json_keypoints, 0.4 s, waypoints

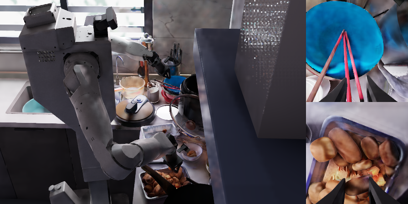R 417 -276 111, 23 11 -97, 45 -89 0, 31. L 500 442 236, 56 13 -82, 41 -90 13, 25. Camera 150 -1466 1356, 11 82 -56, 99 -13 0
{"right": {"points": [390.2, -288.9, 227.4, 405.7, -253.0, 111.1, 428.7, -298.2, 111.3]}, "left": {"points": [432.8, 425.9, 334.0, 509.0, 421.6, 238.7, 490.5, 462.4, 232.8]}}

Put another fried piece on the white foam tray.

{"right": {"points": [379.9, -137.8, 223.5, 397.8, -94.5, 110.4, 431.6, -128.8, 113.0]}, "left": {"points": [432.8, 426.1, 334.1, 509.3, 421.4, 238.9, 490.4, 463.0, 232.9]}}
